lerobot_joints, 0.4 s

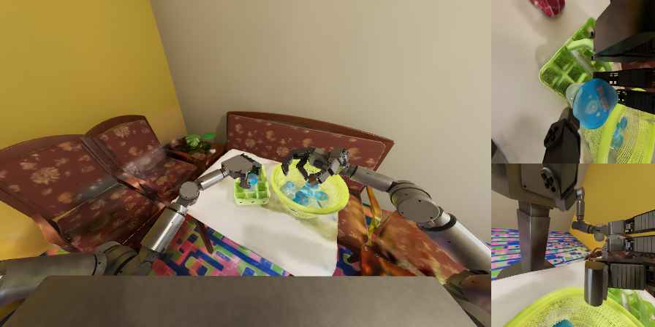R joints -79 56 -117 130 56 -26 -138, 391 -191 334, -61 72 -34, -79 -50 36, 71, tips -59 -52 145, -79 -133 144, -55 -152 142, -6 -90 64. L joints -114 -99 -71 77 -65 -31 -118, 519 -27 179, -15 -25 -96, 92 -39 -4, 43, tips -57 81 130, -66 140 126, -33 139 122, -11 105 32. Torso joints 33. Base. Camera 55 -2 664, 78 0 -63, 0 -100 1
{"right_j1.pos": -79.1, "right_j2.pos": 55.9, "right_j3.pos": -117.4, "right_j4.pos": 130.2, "right_j5.pos": 55.7, "right_j6.pos": -26.1, "right_j7.pos": -138.0, "right_grip.pos": 58, "right_thumb_x.pos": -58.7, "right_thumb_y.pos": -51.8, "right_thumb_z.pos": 144.9, "right_index_x.pos": -79.2, "right_index_y.pos": -133.4, "right_index_z.pos": 143.9, "right_middle_x.pos": -55.0, "right_middle_y.pos": -152.2, "right_middle_z.pos": 141.9, "right_ring_x.pos": -5.6, "right_ring_y.pos": -90.0, "right_ring_z.pos": 63.5, "left_j1.pos": -113.9, "left_j2.pos": -99.2, "left_j3.pos": -71.1, "left_j4.pos": 76.6, "left_j5.pos": -65.2, "left_j6.pos": -30.8, "left_j7.pos": -118.4, "left_grip.pos": 34, "left_thumb_x.pos": -57.3, "left_thumb_y.pos": 80.6, "left_thumb_z.pos": 129.8, "left_index_x.pos": -66.4, "left_index_y.pos": 139.7, "left_index_z.pos": 126.0, "left_middle_x.pos": -33.2, "left_middle_y.pos": 139.0, "left_middle_z.pos": 122.1, "left_ring_x.pos": -11.0, "left_ring_y.pos": 104.8, "left_ring_z.pos": 32.3, "t1.pos": 32.8, "forward.pos": 0.0, "left.pos": 0.0, "turn_left.pos": 0.0}

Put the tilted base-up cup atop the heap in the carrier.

{"right_j1.pos": -77.7, "right_j2.pos": 53.9, "right_j3.pos": -117.4, "right_j4.pos": 128.6, "right_j5.pos": 60.5, "right_j6.pos": -25.1, "right_j7.pos": -140.9, "right_grip.pos": 59, "right_thumb_x.pos": -58.7, "right_thumb_y.pos": -51.9, "right_thumb_z.pos": 144.9, "right_index_x.pos": -79.0, "right_index_y.pos": -133.1, "right_index_z.pos": 143.8, "right_middle_x.pos": -54.8, "right_middle_y.pos": -151.7, "right_middle_z.pos": 141.8, "right_ring_x.pos": -5.6, "right_ring_y.pos": -90.0, "right_ring_z.pos": 63.8, "left_j1.pos": -113.5, "left_j2.pos": -100.0, "left_j3.pos": -70.7, "left_j4.pos": 75.2, "left_j5.pos": -64.9, "left_j6.pos": -28.3, "left_j7.pos": -116.9, "left_grip.pos": 27, "left_thumb_x.pos": -57.0, "left_thumb_y.pos": 80.1, "left_thumb_z.pos": 130.1, "left_index_x.pos": -66.3, "left_index_y.pos": 139.5, "left_index_z.pos": 126.0, "left_middle_x.pos": -33.4, "left_middle_y.pos": 139.8, "left_middle_z.pos": 122.4, "left_ring_x.pos": -11.0, "left_ring_y.pos": 104.8, "left_ring_z.pos": 32.2, "t1.pos": 32.8, "forward.pos": -0.1, "left.pos": 0.1, "turn_left.pos": 0.0}
